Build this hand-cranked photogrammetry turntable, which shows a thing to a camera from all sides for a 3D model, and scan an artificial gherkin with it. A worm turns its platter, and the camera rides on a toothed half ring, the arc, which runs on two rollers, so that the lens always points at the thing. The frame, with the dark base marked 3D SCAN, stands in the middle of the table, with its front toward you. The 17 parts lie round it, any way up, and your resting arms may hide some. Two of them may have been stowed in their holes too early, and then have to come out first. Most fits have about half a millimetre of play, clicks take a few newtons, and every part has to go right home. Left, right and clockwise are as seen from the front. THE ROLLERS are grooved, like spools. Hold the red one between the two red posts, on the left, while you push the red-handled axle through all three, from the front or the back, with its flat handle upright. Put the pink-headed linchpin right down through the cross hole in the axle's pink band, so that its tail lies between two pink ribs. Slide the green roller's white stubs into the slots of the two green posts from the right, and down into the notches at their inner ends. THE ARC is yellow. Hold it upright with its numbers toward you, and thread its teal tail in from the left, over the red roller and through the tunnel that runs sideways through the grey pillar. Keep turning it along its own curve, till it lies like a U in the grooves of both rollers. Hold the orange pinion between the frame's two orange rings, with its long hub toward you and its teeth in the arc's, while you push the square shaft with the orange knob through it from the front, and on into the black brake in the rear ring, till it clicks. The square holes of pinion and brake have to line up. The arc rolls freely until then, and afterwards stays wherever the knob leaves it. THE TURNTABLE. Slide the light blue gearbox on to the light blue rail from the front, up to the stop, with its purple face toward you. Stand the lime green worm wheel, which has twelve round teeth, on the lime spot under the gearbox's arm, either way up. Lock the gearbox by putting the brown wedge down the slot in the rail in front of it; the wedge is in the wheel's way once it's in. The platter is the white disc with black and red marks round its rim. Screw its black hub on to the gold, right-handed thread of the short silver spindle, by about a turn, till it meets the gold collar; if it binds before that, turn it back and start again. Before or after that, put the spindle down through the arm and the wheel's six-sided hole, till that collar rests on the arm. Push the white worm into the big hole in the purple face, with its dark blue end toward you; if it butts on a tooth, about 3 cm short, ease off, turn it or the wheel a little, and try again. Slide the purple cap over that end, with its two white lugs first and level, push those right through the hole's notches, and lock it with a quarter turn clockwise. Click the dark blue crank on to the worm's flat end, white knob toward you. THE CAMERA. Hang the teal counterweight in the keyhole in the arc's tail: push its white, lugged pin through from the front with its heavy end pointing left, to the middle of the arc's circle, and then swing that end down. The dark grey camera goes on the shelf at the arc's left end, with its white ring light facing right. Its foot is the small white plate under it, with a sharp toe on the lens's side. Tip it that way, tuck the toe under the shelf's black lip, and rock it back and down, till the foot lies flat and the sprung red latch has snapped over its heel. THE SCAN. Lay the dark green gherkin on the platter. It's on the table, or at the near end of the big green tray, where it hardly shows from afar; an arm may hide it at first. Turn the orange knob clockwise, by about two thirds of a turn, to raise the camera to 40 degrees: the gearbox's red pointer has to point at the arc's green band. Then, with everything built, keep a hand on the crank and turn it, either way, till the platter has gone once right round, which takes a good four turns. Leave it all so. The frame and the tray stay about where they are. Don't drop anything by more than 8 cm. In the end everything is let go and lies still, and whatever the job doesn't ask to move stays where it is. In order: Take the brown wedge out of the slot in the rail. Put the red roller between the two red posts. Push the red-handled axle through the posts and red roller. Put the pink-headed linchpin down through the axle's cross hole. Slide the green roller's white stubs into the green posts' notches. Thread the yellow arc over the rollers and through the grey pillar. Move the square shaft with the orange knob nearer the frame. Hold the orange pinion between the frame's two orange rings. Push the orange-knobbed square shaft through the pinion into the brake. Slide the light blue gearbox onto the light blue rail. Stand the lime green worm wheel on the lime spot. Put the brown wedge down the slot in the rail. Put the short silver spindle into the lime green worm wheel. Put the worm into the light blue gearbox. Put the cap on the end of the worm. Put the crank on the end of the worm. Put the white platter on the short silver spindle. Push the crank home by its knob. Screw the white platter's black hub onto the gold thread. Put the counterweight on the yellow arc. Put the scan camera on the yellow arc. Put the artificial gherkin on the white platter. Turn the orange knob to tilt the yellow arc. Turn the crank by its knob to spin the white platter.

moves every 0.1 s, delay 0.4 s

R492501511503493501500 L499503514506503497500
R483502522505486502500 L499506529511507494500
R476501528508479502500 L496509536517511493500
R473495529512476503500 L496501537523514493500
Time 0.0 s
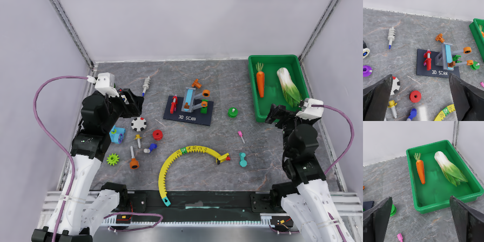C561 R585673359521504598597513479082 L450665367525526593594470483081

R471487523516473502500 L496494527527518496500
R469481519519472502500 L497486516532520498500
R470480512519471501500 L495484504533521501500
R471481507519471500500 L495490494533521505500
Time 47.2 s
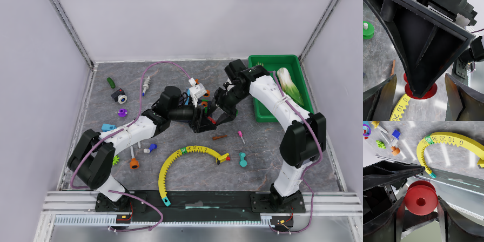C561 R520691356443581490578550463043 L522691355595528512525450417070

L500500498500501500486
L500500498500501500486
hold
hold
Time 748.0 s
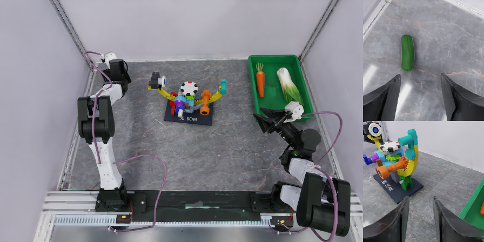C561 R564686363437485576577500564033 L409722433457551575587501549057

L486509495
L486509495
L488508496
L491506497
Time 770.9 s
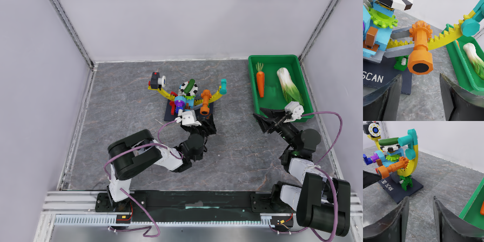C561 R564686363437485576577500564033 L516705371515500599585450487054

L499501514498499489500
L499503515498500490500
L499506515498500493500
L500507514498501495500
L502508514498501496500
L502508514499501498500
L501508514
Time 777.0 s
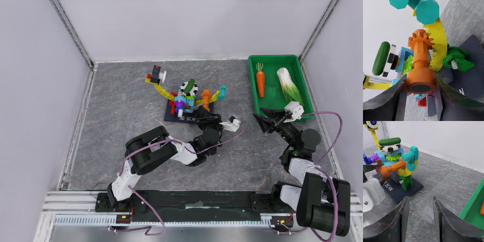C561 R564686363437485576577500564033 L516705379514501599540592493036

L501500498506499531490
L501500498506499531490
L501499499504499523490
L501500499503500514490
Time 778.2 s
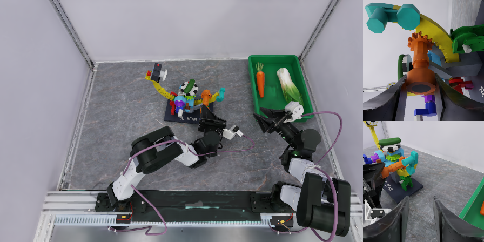C561 R564686363437485576577500564033 L516705379514501599486599501036

hold
hold
L500499500500500498515
L500499500500500498515
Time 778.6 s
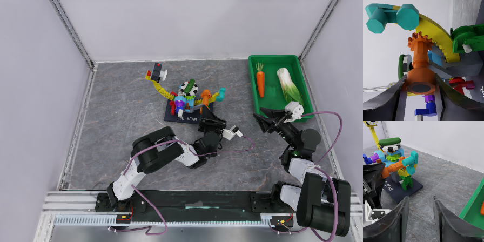C561 R564686363437485576577500564033 L516705379514501599486599501036

L500499500500500498513
hold
hold
hold
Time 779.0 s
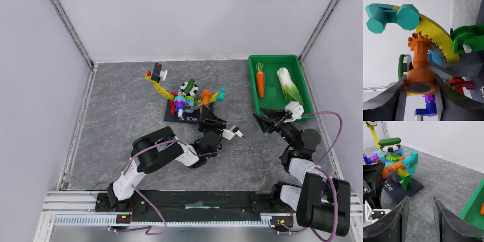C561 R564686363437485576577500564033 L516705379514500599486599502048

hold
L500500500497500477500
L500500500493500455500
L500499500491501436500
L501496500489501426500
L500494500488501421500
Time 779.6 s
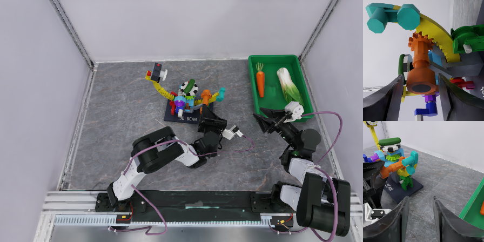C561 R564686363437485576577500564033 L516705379514500599489599501049

L499495499487501419500
L499497498487502419500
L497499500487502419500
L497500502487502419500
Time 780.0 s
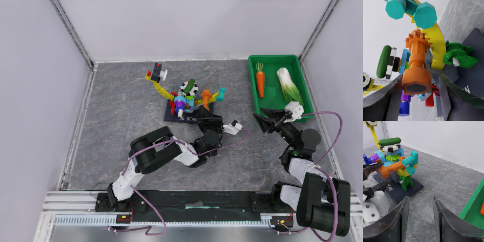C561 R564686363437485576577500564033 L517706378514499599549587493050

L498499502487502419500
L499497501488502418500
L500494500488503417500
L500492500492502438500
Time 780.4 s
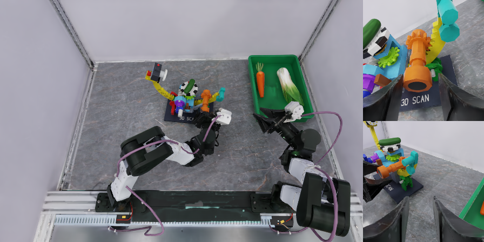C561 R564686363437485576577500564033 L517706378514500599595527487050

L500488501496502459500
L500486500499502478500
L498488500500502488500
L496491500500501494500
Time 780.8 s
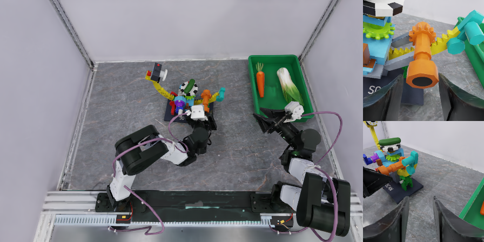C561 R564686363437485576577500564033 L517709378514502599589456489050

L495491501500501497500
L495492501
L496495501
hold
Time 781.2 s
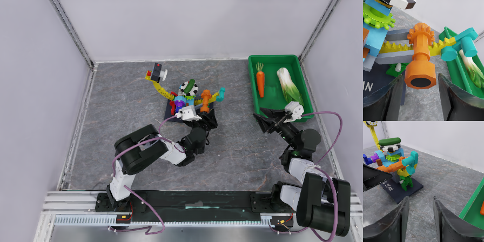C561 R564686363437485576577500564033 L518707378515501599579440489050

L500505499499500503500
L500505500499500503500
L500505500
L500505500
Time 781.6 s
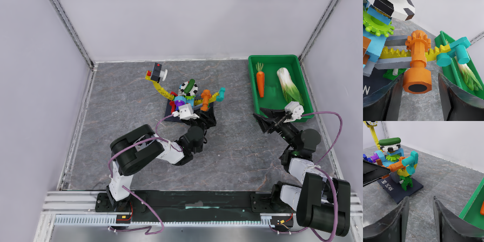C561 R564686363437485576577500564033 L517704378515499599577437488050

L500504500
L500503500
L500503500
hold
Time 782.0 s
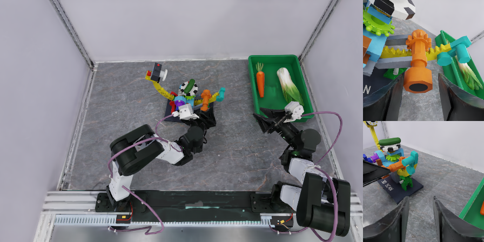C561 R564686363437485576577500564033 L517704378515500599577438488050

L499500501501500502500
L498499502502501503500
L498499502502501502473
L499499502502500501473
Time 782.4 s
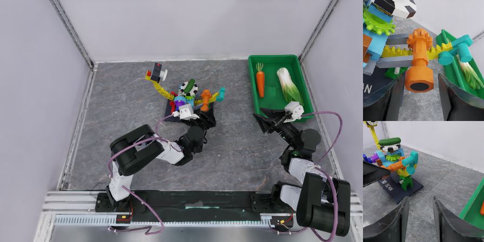C561 R564686363437485576577500564033 L517705378515500599578439488050

L499498501502500500481
L500498501501500499487
L500498501501500499487
L500498501501500499487
L500498501
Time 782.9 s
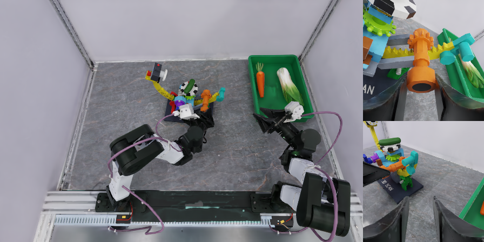C561 R564686363437485576577500564033 L517705378516500599580441487037

L500498501
L500498501
L500498501
L500498501
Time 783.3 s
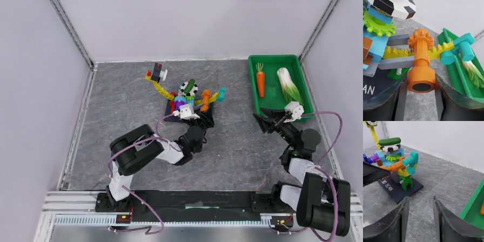C561 R564686363437485576577500564033 L517705378516500599580442487037

L500498501
L500498501
hold
L500498501
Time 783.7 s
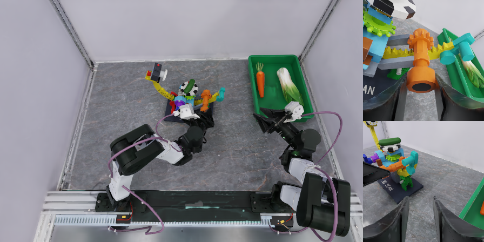C561 R564686363437485576577500564033 L517705378516500599580441487037

hold
hold
hold
L500498501
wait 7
L501498499502500506490
L503498498503500514490
L503498498504500521490
L503498498504500525490
L503498498504500527490
L503498498504499529490
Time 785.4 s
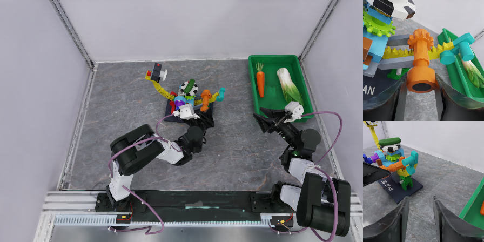C561 R564686363437485576577500564033 L517705378516500599582444486037

L503498498504499530490
L503499498504499531490
L503499498504499531490
L503499498504499531490
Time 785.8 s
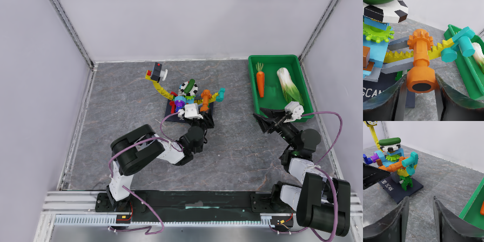C561 R564686363437485576577500564033 L517705378517499599591462484037

L504499498504499532490
L503499498504499532490
L503499498504499532490
L503499498504499531490
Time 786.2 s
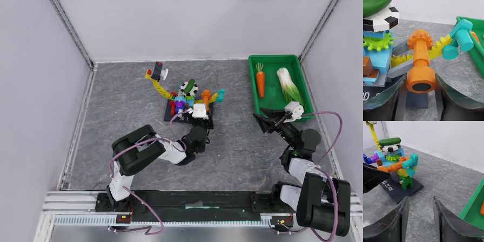C561 R564686363437485576577500564033 L517705378517499599598486483037

L504499498503499531490
L503499498503499532490
L503499498503499532490
L503499498503499532490
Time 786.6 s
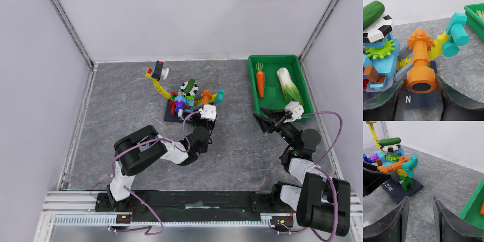C561 R564686363437485576577500564033 L517705378517499599598513483037

L503499498504499532490
L503499498504499532490
L503499498504499532490
L503499498503499531490
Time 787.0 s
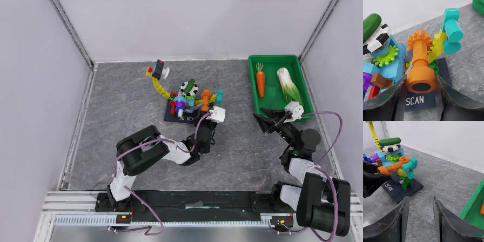C561 R564686363437485576577500564033 L517705378517500599591537484037

L503499498503498531490
L503499498504498531490
L503499498504498532490
L503499498504499532490
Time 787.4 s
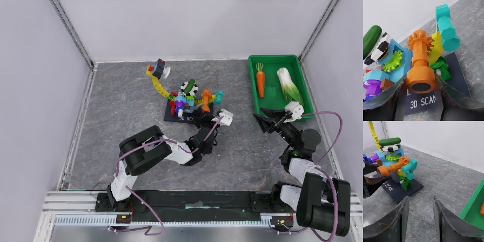C561 R564686363437485576577500564033 L517705378517500599578561486037

L503499498503499531490
L503499498503499531490
L503499498502499524490
L504499498502499517490
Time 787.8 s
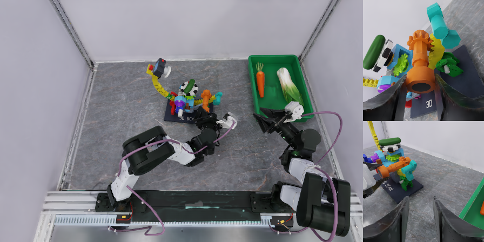C561 R564686363437485576577500564033 L517705378516500599560579490037

L504499498501499510490
L504499498500499507490
L503499498500500505490
L504499498500500504490
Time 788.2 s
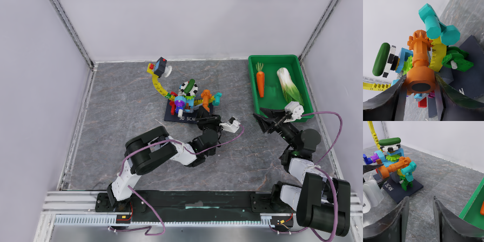C561 R564686363437485576577500564033 L517705378516501599542590492037

L504499498500500504490
L503499498500500503490
L503499498
L503500498
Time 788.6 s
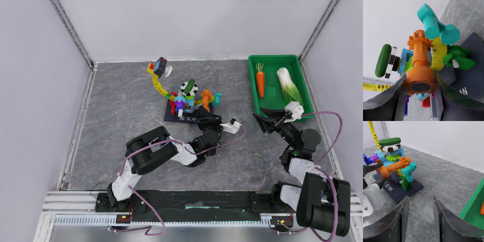C561 R564686363437485576577500564033 L517705378516501599539592493037

L503500498
L503500498
L503500498
L503500498
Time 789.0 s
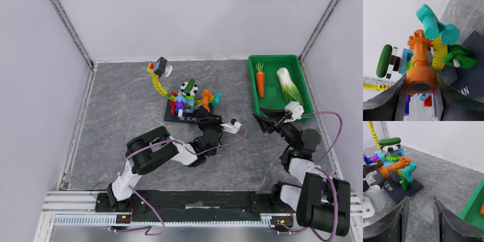C561 R564686363437485576577500564033 L517705378515501599537593494037

L502500499499501500520
L501500500499500500520
L501500500499500500517
L498505498
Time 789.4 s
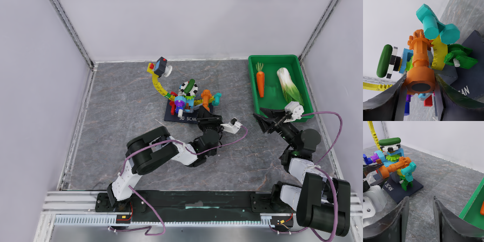C561 R564686363437485576577500564033 L517705378515501599537593494037

L497507498
L496507498
L496506498
L497505498
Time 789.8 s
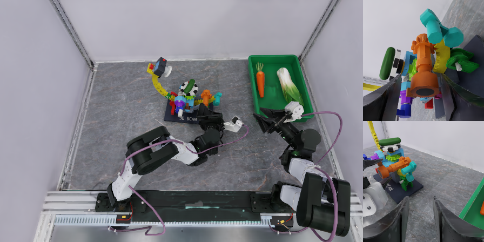C561 R564686363437485576577500564033 L518703379515500599538592494055

L497503499
L499500499
hold
L500498500
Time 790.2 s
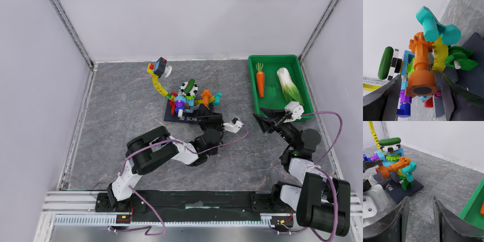C561 R564686363437485576577500564033 L517705378515502599536593493055

L500497500
L500497500
L500497500
L500497500
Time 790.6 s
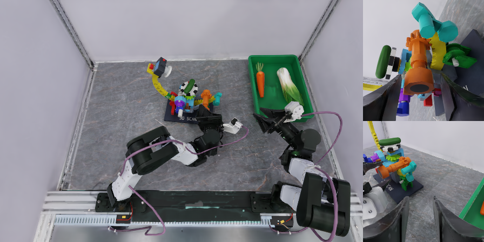C561 R564686363437485576577500564033 L517706378515502599536593493055

L500497500
L500497500
L500498500
hold
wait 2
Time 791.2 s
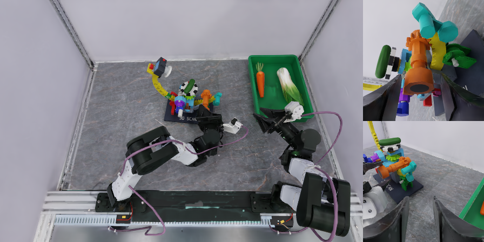C561 R564686363437485576577500564033 L517705378515502599536593493055

L499500490
L498500481500501500500
L496499472500501499489
L495496468500500498489
L486478466499500490492
L477463464497500484500
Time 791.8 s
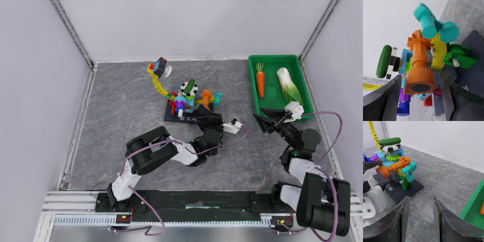C561 R564686363437485576577500564033 L517706377516503599535593492055

L470456465494500478500
L469458468491500476500
L472477475488500478500
L474496480485501482500
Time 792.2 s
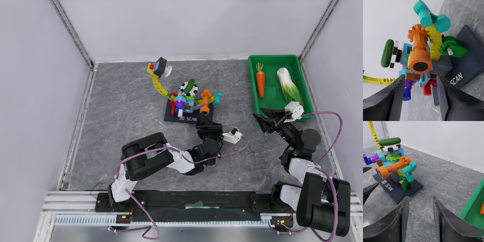C561 R564686363437485576577500564033 L515701365520503598539592489045

L477509487484500485500
L479514490483499485500
L483515493483499484500
L486516495482499484500
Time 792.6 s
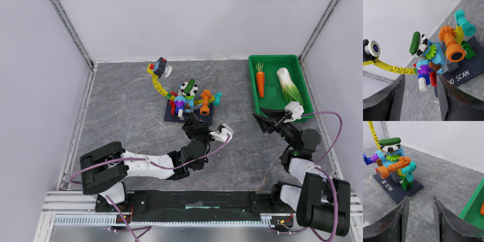C561 R564686363437485576577500564033 L506682356523502597565574483045

L489517498482499484500
L489516502481498483500
L491513504481496482500
L493510505481496480500
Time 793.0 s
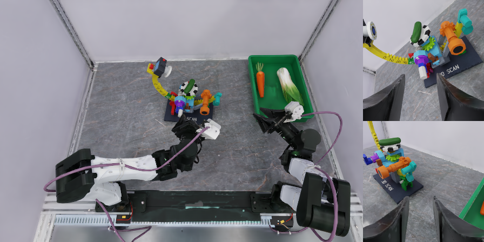C561 R564686363437485576577500564033 L500681353525510596579556474045

L494510506481495480500
L494512507481495480500
L495513507482494481500
L496514507482494480500
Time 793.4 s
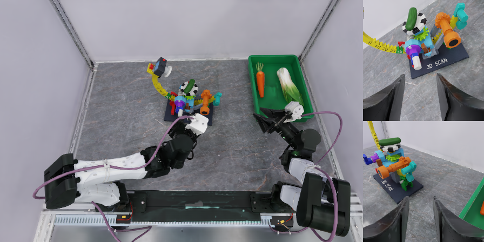C561 R564686363437485576577500564033 L496683353526521594588535468045

L497514509482494480500
L498513510482494479500
L499512512483494478500
L500512512484494477500
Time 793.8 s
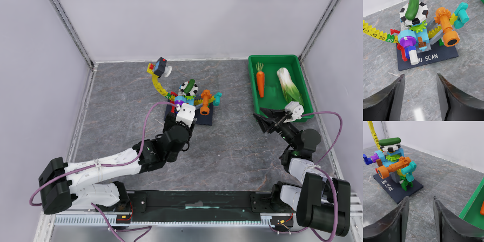C561 R564686363437485576577500564033 L493686355525531591595511470045

L500513514486495477500
L500513513488496479500
L501514511490498483500
L502514509492499485500
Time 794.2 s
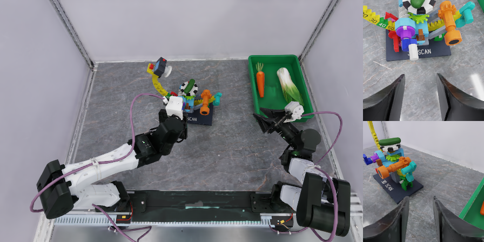C561 R564686363437485576577500564033 L491690358526541588596487477045

L503511509495500487500
L503508510497500488500
L502507511498500489500
L502505512499500489500
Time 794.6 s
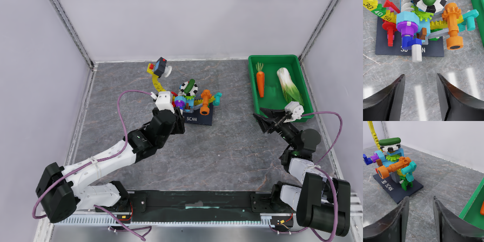C561 R564686363437485576577500564033 L489693361530545584593468484045

L501505511499499490500
L502503509500500493500
L503500507501500496500
L503499507
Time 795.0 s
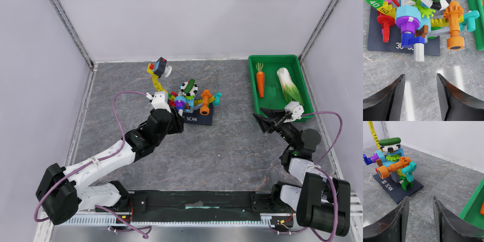C561 R564686363437485576577500564033 L489696362534546582590458487045

L501500507
L501501507
L500502506
L500504504
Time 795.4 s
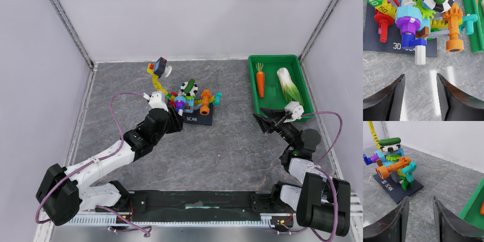C561 R564686363437485576577500564033 L489696363536545582588453487045

L500506502
L500506501
L499504500
hold
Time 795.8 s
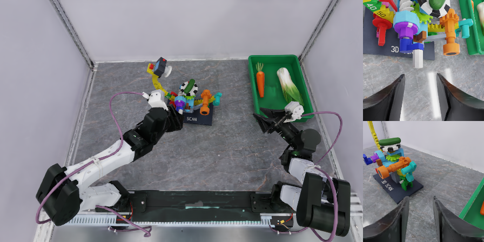C561 R564686363437485576577500564033 L489695364536542583586452487045

hold
hold
hold
L501503505
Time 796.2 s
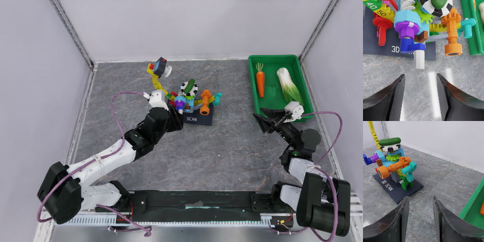C561 R564686363437485576577500564033 L489696365536544583587452487045

L504505509
L504505509
L506503510
L506498510
L506496512
L506494510
L506493510503501498500
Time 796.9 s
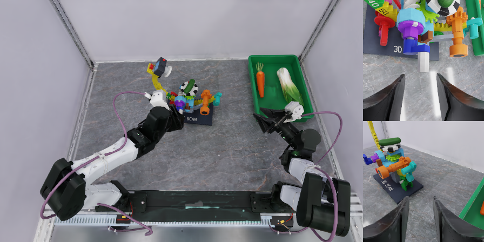C561 R564686363437485576577500564033 L489700366535546582588453489045

L507491510503501498500
L508491512503501498500
L508492512503501498500
L508489511503501498500
